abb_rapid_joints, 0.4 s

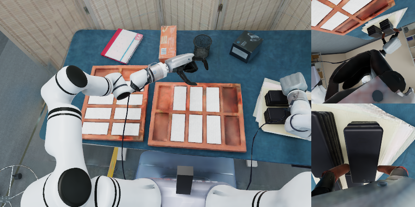R joints 56 -77 -15 -83 -18 59 -50, 452 -432 72, 0 -25 -97, 100 2 -1, 54, tips -6 85 130, -14 134 147, -18 83 83, -33 84 73, -48 86 62. L joints -73 -86 -1 -66 85 47 -63, 446 -50 224, -42 -81 -41, 80 -55 25, 66, tips 12 82 131, 27 137 147, 33 80 94, 46 78 77, 62 74 66. Camera 3 2 889, 43 15 -89, 9 -99 -12
T_ROB_R: MoveAbsJ [56.0,-77.5,-15.2,-83.0,-17.5,59.3,-50.3], vmax, fine, tool0;
T_ROB_R: g_MoveTo 54.5;
T_ROB_R: Set_thumb [-6.1,85.0,130.3];
T_ROB_R: Set_index [-13.7,134.2,146.7];
T_ROB_R: Set_middle [-18.3,83.1,83.3];
T_ROB_R: Set_ring [-33.4,84.4,72.6];
T_ROB_R: Set_little [-47.7,85.8,62.1];
T_ROB_L: MoveAbsJ [-73.1,-86.2,-1.3,-66.3,85.4,47.4,-62.7], vmax, fine, tool0;
T_ROB_L: g_MoveTo 65.7;
T_ROB_L: Set_thumb [12.0,82.1,131.3];
T_ROB_L: Set_index [26.6,137.5,147.4];
T_ROB_L: Set_middle [32.6,79.6,93.6];
T_ROB_L: Set_ring [45.6,78.4,77.3];
T_ROB_L: Set_little [62.0,74.4,66.4];

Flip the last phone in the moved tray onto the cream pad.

T_ROB_R: MoveAbsJ [56.0,-77.9,-15.2,-82.6,-17.5,59.4,-50.3], vmax, fine, tool0;
T_ROB_R: g_MoveTo 32.8;
T_ROB_R: Set_thumb [-6.1,84.9,130.5];
T_ROB_R: Set_index [-13.7,134.1,146.7];
T_ROB_L: g_MoveTo 72.5;
T_ROB_L: Set_thumb [11.9,82.6,130.9];
T_ROB_L: Set_index [26.6,136.8,147.3];
